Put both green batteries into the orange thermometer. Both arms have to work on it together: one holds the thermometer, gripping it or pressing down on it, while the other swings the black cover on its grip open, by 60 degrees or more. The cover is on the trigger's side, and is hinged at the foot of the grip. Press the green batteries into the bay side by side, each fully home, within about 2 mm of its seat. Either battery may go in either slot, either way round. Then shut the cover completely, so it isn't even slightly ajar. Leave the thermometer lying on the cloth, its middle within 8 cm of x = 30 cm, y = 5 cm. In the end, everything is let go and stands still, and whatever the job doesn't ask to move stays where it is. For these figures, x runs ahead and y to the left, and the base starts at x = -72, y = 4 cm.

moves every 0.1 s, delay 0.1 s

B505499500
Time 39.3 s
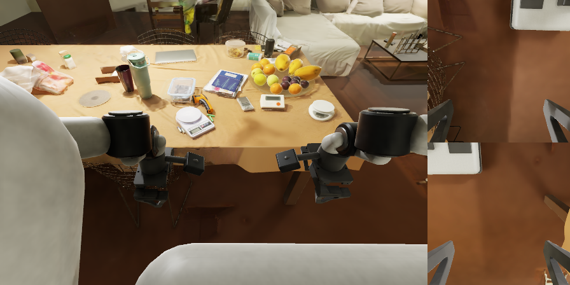C545 R561612328502600503500497600089e615525273 L466614326498600499503499400090e414526273

L498501501 B510499500
L498501501 B515498500
L498500502 B518498500
L498500502 B519498500
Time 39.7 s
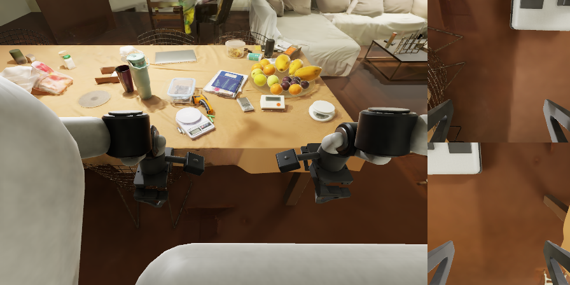C545 R561612329502600503500497600089e615525273 L466614327498600499503499400090e414526274

L498501501 B520498500
B520497500
B520497500
B519497500
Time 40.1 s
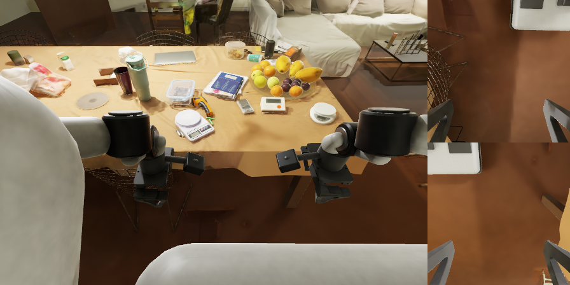C546 R560612325502600503501497600089e613526269 L465615323498600499502499400090e413527270

B519497500
B519498500
B519498500
B519498500
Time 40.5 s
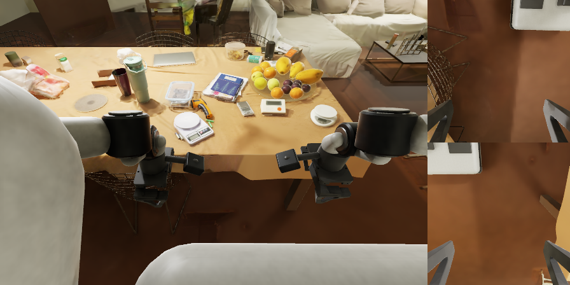C546 R564613323502600503500497600089e618526268 L469615321498600499503499400090e417527268

B519498500
B519497500
B520497500
B520497500
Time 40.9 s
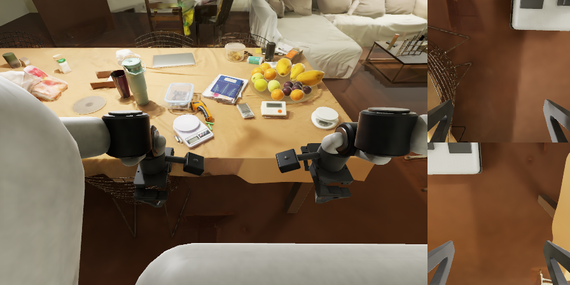C545 R559614324502600503501497600089e612527268 L464616323498600499502499400090e412528270

B520497500
B519498500
B519498500
B519498500
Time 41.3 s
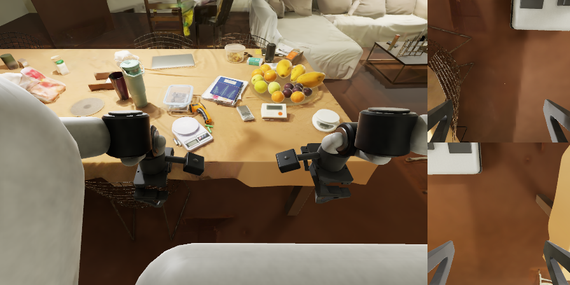C545 R561612323502600503501497600089e615526267 L467615321498600499502499400090e414526268

B519497500
B519497500
B520497500
B520497499
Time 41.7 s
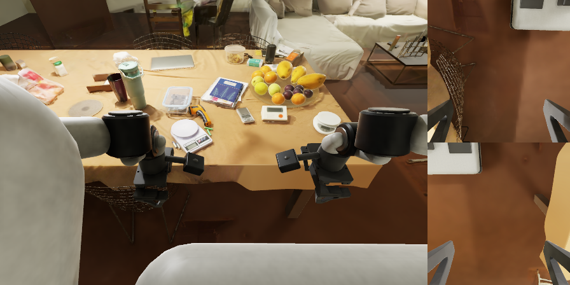C545 R561612324502600503500497600089e615526268 L466615322498600499503499400090e414526268

B520498500
B520498500
B519498500
B519497500
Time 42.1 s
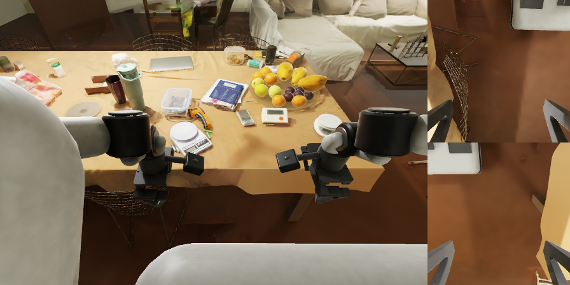C546 R563613323502600503500497600089e617526268 L469615321498600499503499400090e416527268

B519497500
B519497500
B519498500
B519498500
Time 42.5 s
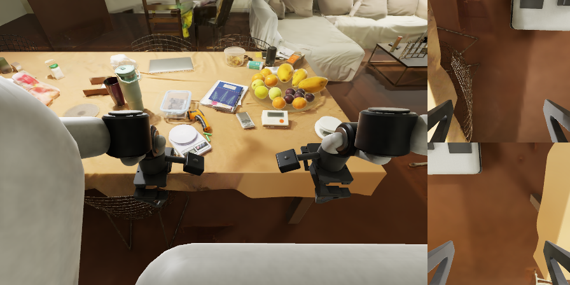C546 R560614322502600503500497600089e614527267 L465616320498600499503499400090e413528266

B519498500
B519497500
B520497500
B520497500
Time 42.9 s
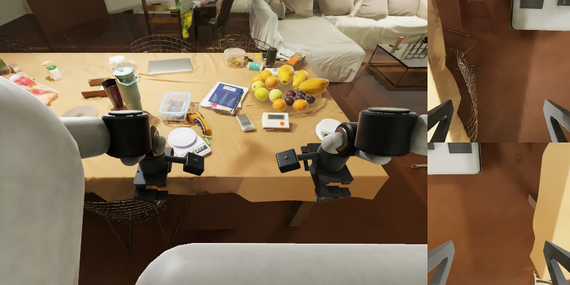C546 R561610324502600503501497600089e615524268 L466613322498600499502499400090e414524269

B520497500
B520498500
B519498500
B519498500
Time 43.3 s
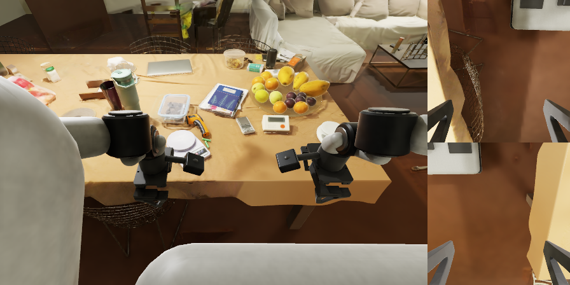C546 R562614323502600503501497600089e615527267 L467616322498600499502499400090e414528269

B519497500
B519497500
B519497500
B519498500
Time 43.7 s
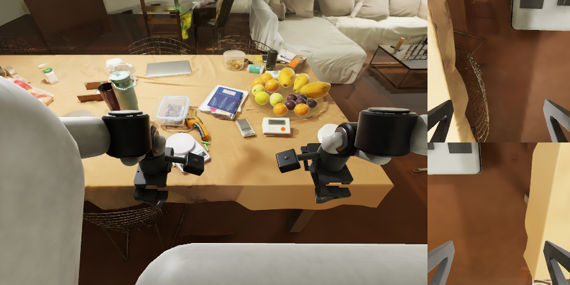C546 R561614323502600503501497600089e615528267 L467617322498600499502499400090e414529269

B519498500
B519498500
B520497500
B520497500
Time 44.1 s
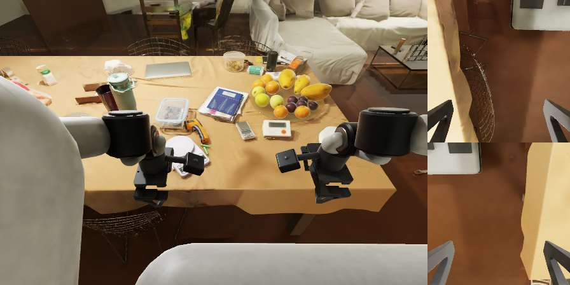C545 R562612325502600503501497600089e615526269 L467615324498600499502499400090e414527271

B520497500
B519497499
B519498499
B519498500
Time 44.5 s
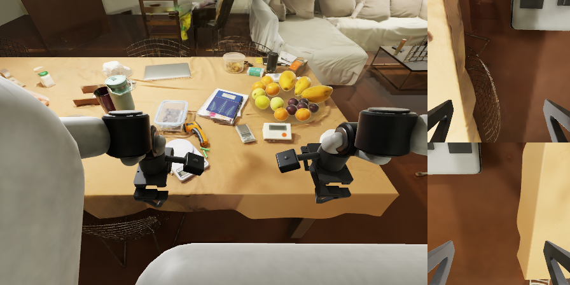C546 R567613327502600503500497600089e620526272 L472615325498600499503499400090e420527272

B519498500
B519497500
B519497500
B519497500
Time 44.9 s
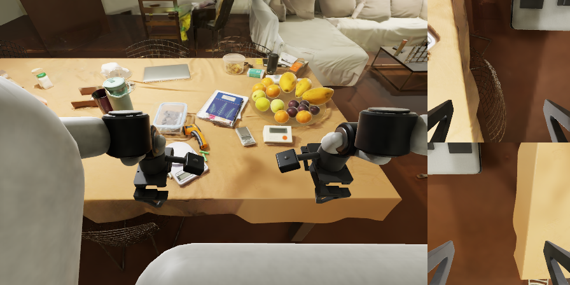C546 R559612325502600503500497600089e613525269 L465614323498600499503499400090e412526270

B520498500
B520498500
B520498500
B520497500
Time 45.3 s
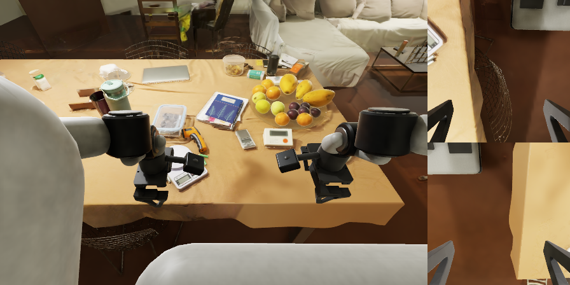C546 R561609326502600503500497600089e615522271 L466611324498600499503499400090e414523270

B519497500
B519497500
B519498500
B519498500
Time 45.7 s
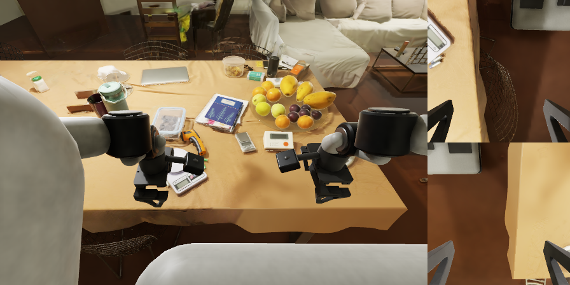C546 R561613321502600503502497600089e614526265 L466615321498600499501499400090e413527268

B519498500
B519497500
B520497500
B520497500
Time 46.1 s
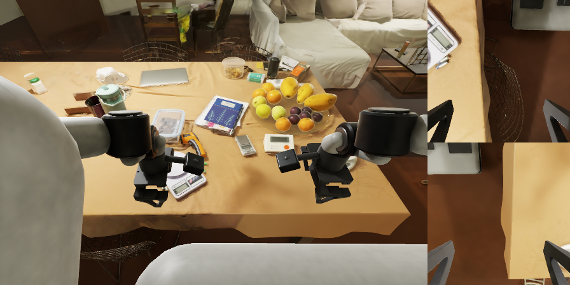C545 R561612325502600503500497600089e615525270 L467614323498600499503499400090e415526270

B520497500
B519498500
B519498500
B519498500
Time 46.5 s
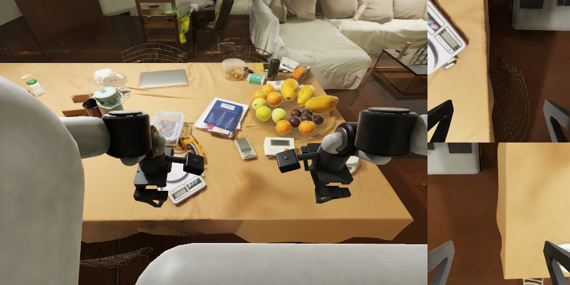C545 R563612324502600503500497600089e616526268 L468615322498600499503499400090e416526269

B519497500
B520497500
B520497500
B520498500
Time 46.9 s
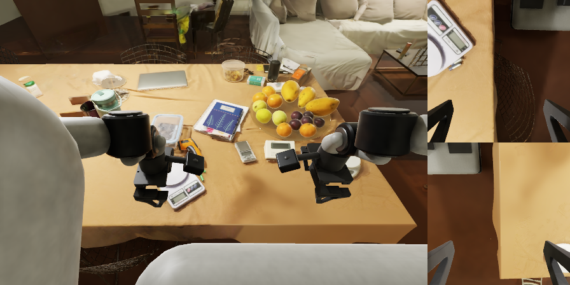C546 R565612324502600503500497600089e619525268 L471614322498600499503499400090e418526268

B519498500
B519498500
B519497500
B519497500
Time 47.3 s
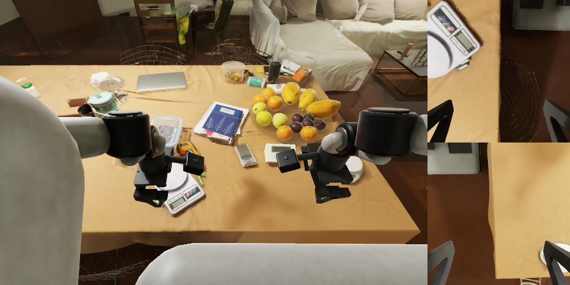C545 R560614323502600503501497600089e613528268 L465617322498600499502499400090e412528269

B519497500
B519497500
B519498500
B519498500
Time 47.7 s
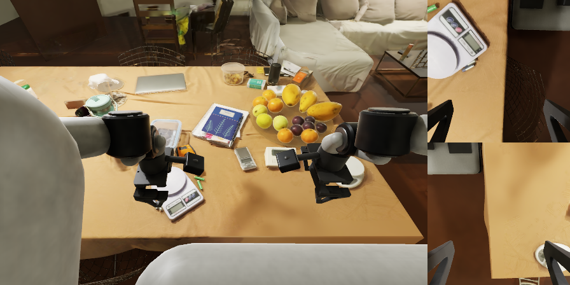C545 R560613325502600503501497600089e614526269 L466615324498600499502499400090e413527271

B520498500
B520497500
B520497500
B519497500
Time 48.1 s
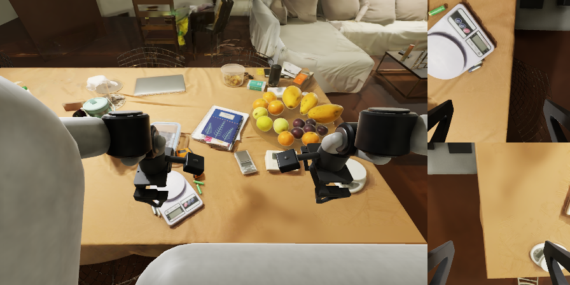C545 R565613328502600503500497600089e619527273 L470616327498600499503499400090e418527274

B519498500
B519498499
B519498500
B519497500
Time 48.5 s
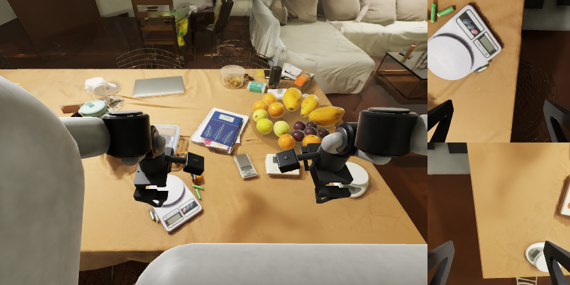C546 R563611323502600503502497600089e616525267 L469614322498600499501499400090e416526270

B519497500
B519497500
B520497500
B520498500
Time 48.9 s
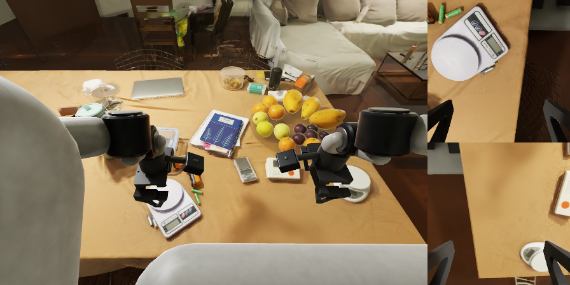C546 R561613323502600503500497600089e615527267 L466616320498600499503499400090e414528267

B520498500
B520498500
B519497500
B519497500
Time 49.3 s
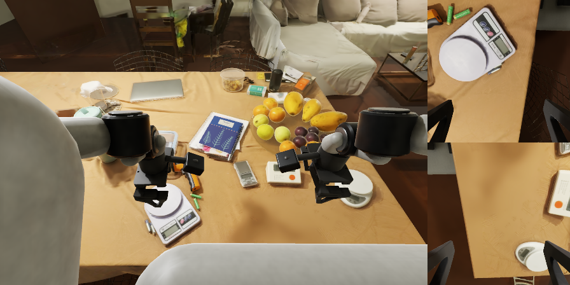C546 R563612324502600503500497600089e616525268 L468614322498600499503499400090e416526268

B519497500
B519498500
B519498499
B519498500
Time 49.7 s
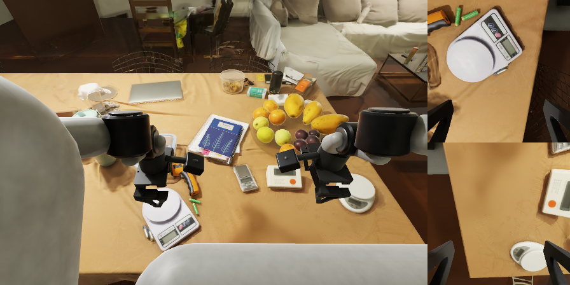C545 R564617325502600503499497600089e618531270 L469620322498600499504499400090e418531268

B519497500
B519497499
B519497500
B520497500
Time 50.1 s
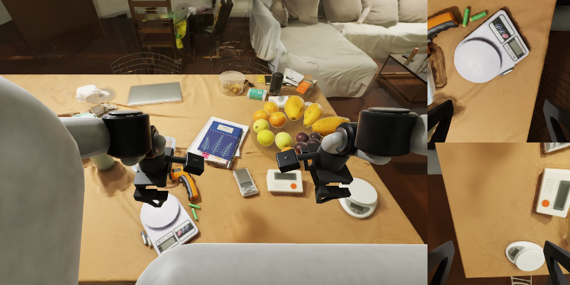C545 R560613323502600503501497600089e613527267 L465616321498600499502499400090e412528268

B520498500
B520498500
B520498500
B519497500
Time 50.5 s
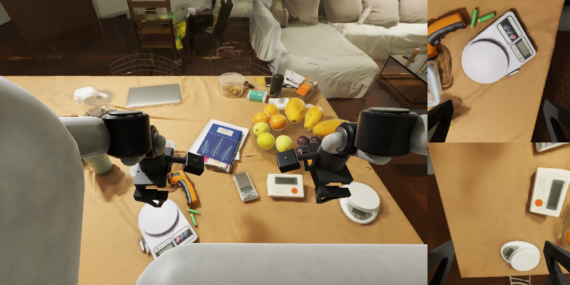C546 R559611326502600503501497600089e612525270 L464614325498600499502499400090e412525272

B519497500
B519497500
B519498500
B519498500
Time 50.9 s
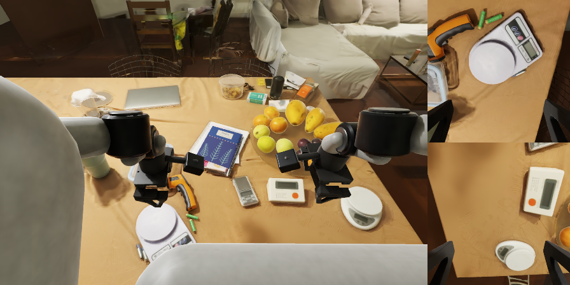C546 R559616323502600503502497600089e611530267 L464619322498600499501499400090e411531270

B514498500
B509498500
B505499500
hold
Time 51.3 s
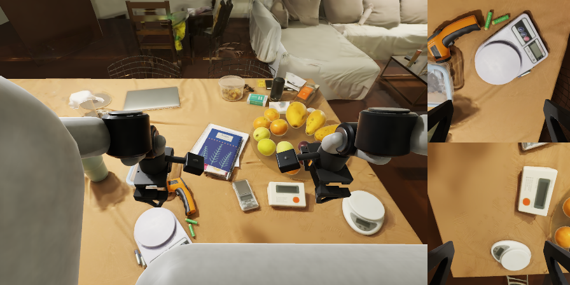C545 R563614322502600503502497600089e616528266 L468617322498600499501499400090e415529269

hold
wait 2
R488505503500492500500 L490500492501497496494
R476509505500484499500 L481499485501494492494
R469511505499480499500 L473500480501491491490
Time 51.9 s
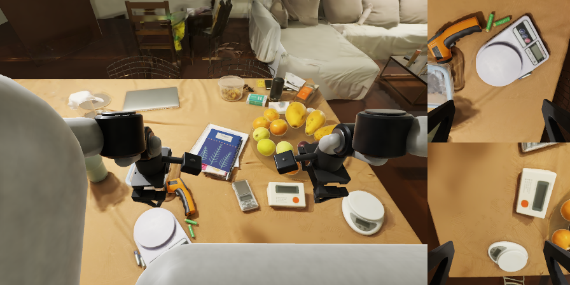C545 R561616322502600503495497600089e615529267 L467617320502600500503500400085e414527266

R468508508500479500500 L473500480501491491494
R470508509501480499500e485502522 L474499480501492491491
R471510507500480499500e484501523 L474498482502492491494
R469508509501479499500 L473499482501492491490
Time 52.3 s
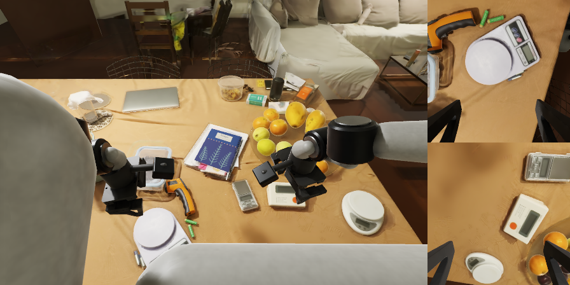C545 R549621324502600502467499594089e610532276 L457616314517599503514501401072e413516251

R469507511502480499500 L471501480500491491493
R469510506500480499500 L482500489501494495500
R470511505499480499500 L492500496
R470510507500480499494
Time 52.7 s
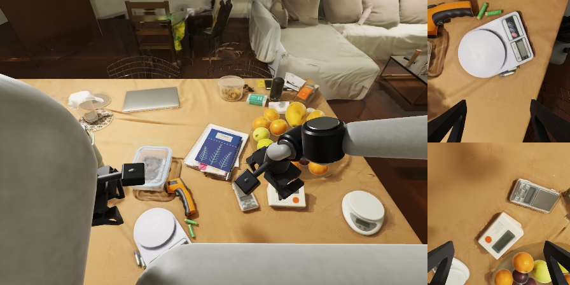C545 R537625328502600503442498581089e604535284 L448616308525597506523500403063e415508243

R470510506500480499494 L502500500e501504496
R470510506500479499500 L503500500e501504496
R470510506500480499500 L501495508
R470510506500480499500 L501495507
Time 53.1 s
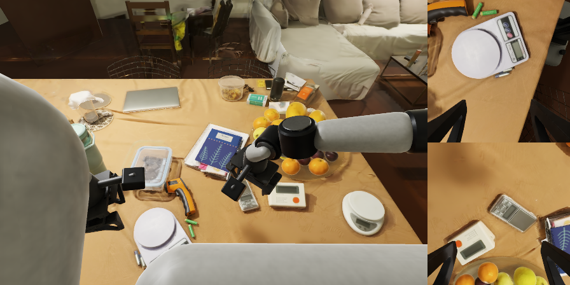C545 R526628332502600504421499561083e597539291 L449617307526596505524499403063e416509242

R469510506500480499500 L501501498
R469510507500480499500 L501501497
R468510506500480499500
R468510506500480499500
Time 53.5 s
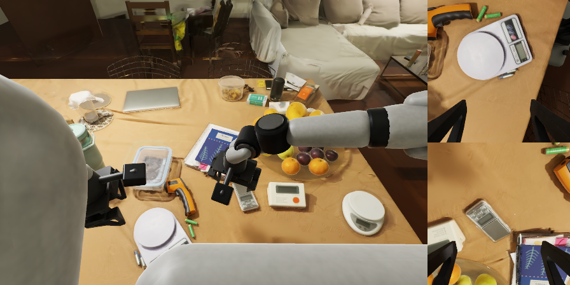C545 R514633335503600505407501536083e588544298 L449616308526596506523500403063e416509242

R468510506500480499500
R468510506500481500495
R468510506500481500495
R467512505500480500495
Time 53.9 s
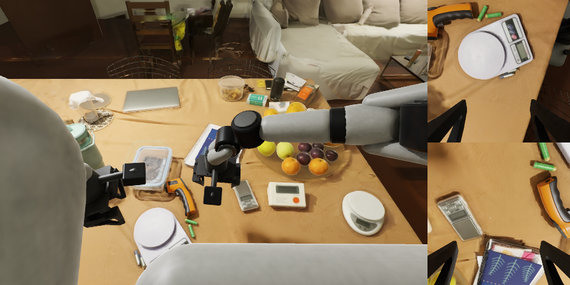C545 R503637338504600505400503509080e576548303 L449616308526596506523500403063e416509242

R464514506500480500500
R466519504500483500500
R468523503500486500500
R472524501499487500500
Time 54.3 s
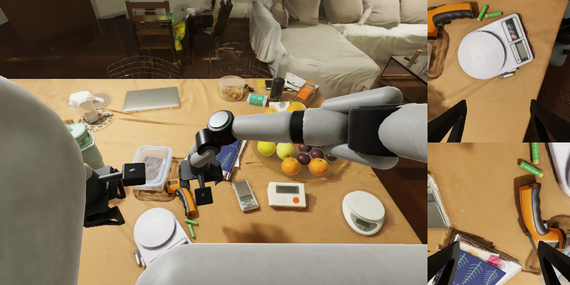C545 R492644342504600507402505483077e562553306 L449616308526596506523500403063e416509242

R481513499499492501500
R483510499500495502495
R486513501500495501495
R488515501499496500500
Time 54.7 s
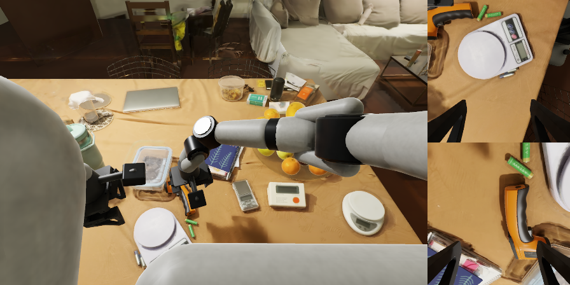C545 R485651343503600507404505472073e551557306 L449616308526596506523500403063e416509242

R487511498499496501500
R488507499500497501500
R491507498500497500500
R493506499
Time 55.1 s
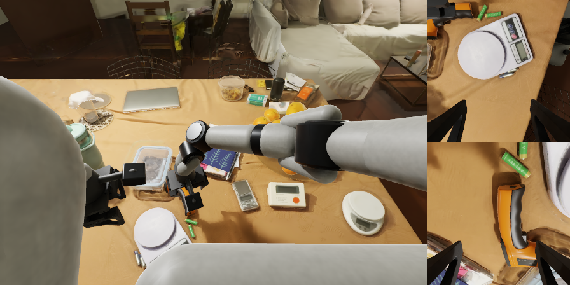C545 R482655344503600508405505468072e543559305 L449616308526596506523500403063e416509242

R494505499499498501500
R494504499
R496504499499498500500
R495504498
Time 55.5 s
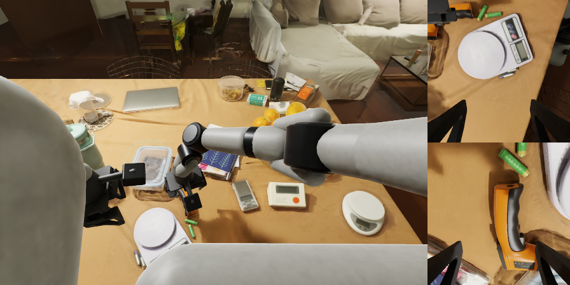C545 R480658344503600507406505466072e539560304 L449616308526596506523500403063e416509242

R494503499
R496502498
R498501498
R499501499
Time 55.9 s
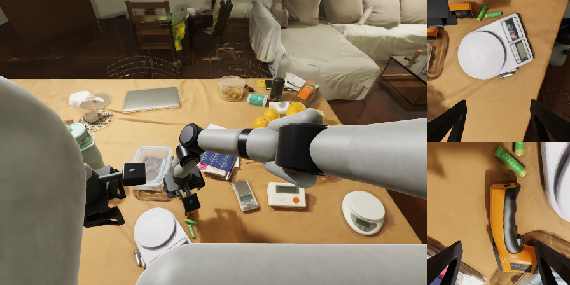C545 R479658344503600507406505465072e536560303 L449616308526596506523500403063e416509242

hold
hold
hold
hold
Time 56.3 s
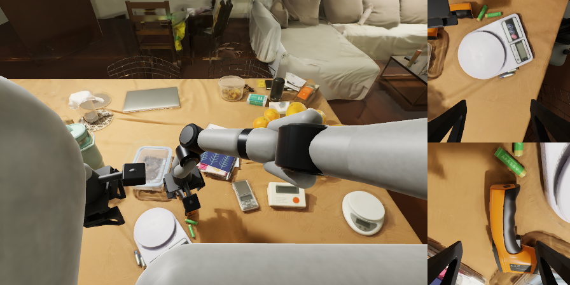C545 R479659344503600507407505465072e535560303 L449616308526596506523500403063e416509242

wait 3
R497512505501497500485
R494522509501496500485
R491519500499497500493
R489519493498498501500e500540489
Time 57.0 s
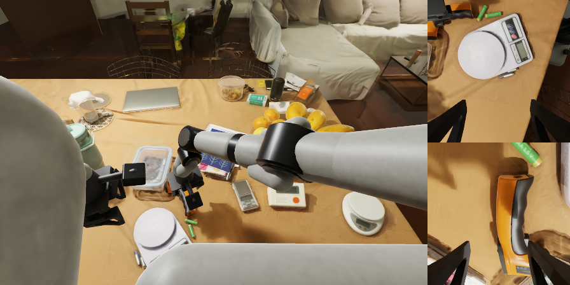C545 R479663349503600509408506462056e530563302 L449616308526596506523500403063e416509242

R495521493e502537492
R498520493
R500511500e500515501 Le504509491
R500509504e500516501 L500502500
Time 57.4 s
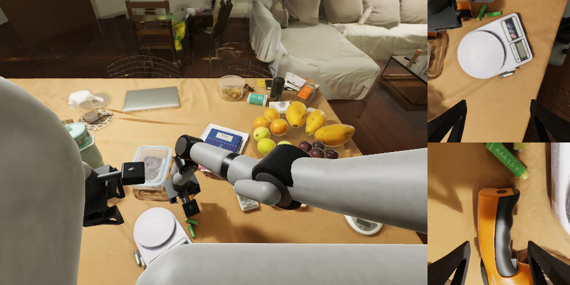C545 R477669345502600507408505460056e529572299 L448615308526596506523500403063e416509241

R499509504 L502502500
R500509503 L501500498
R501508503
R501507502 L499498500
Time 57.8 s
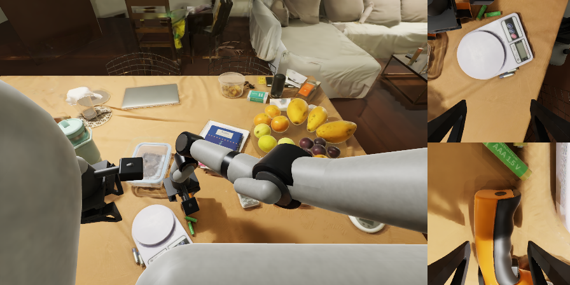C546 R478665346501600507409504459056e532570300 L451610307526596506524500403063e421505238

R501507502 L501497500
R500507502
R500504503
R500502503
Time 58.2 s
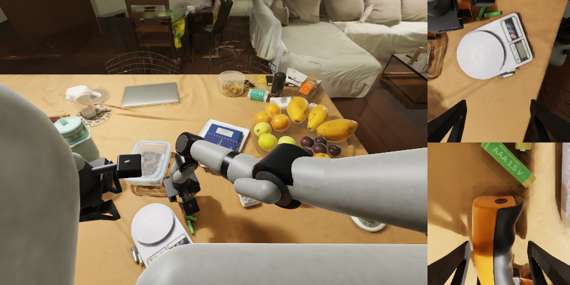C545 R474665344502600506409504459056e528570299 L447608305526596506525499403063e417504234

R499500504
R500499504
R499499504
R500500503
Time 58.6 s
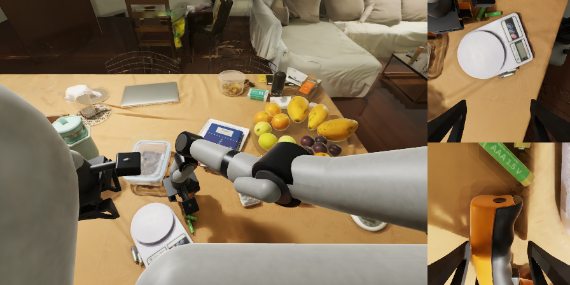C545 R473665344501600506409504459056e527569299 L447606305526596506525500403063e417504234

R501500502
hold
hold
R502501502
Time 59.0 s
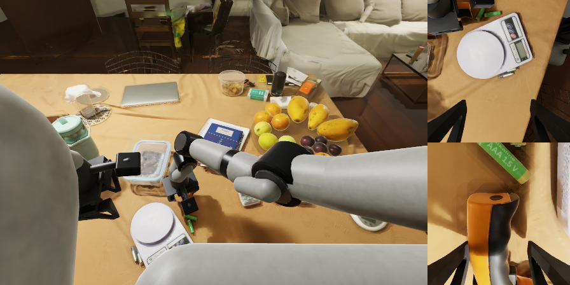C545 R473664344501600507409504459056e527569299 L447606305526596506525499403063e417504234

hold
hold
R504501502499500500493
R507501504499500500493
R505501503499500500469
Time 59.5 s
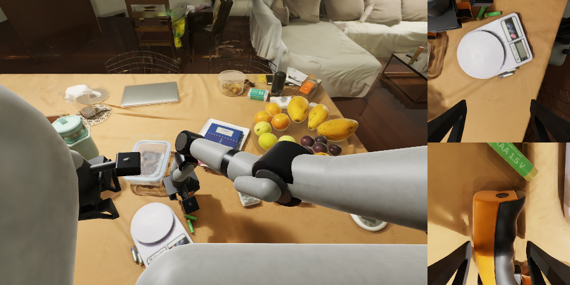C545 R474664345502600507409504459052e528569299 L447606305526596506525499403063e417504234

R501501500499500500473
R499500499500500500486
R499500499500499500487
R499500499499499500487
